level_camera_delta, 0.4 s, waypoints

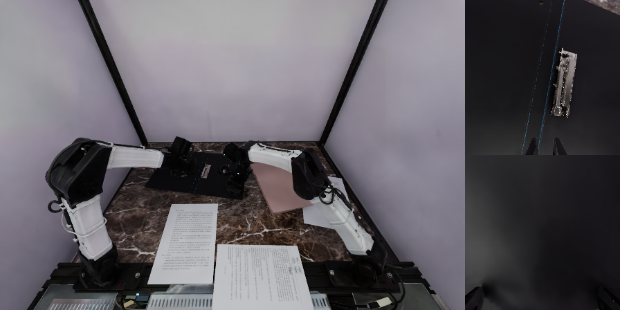R 18 659 532, -15 99 7, 48 1 88, 95. L -195 599 584, 20 81 55, 96 -27 5, 12. Camera 675, 0 65 76, 100 1 0

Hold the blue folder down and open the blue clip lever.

R514525492494499493501 L512511505496514522489
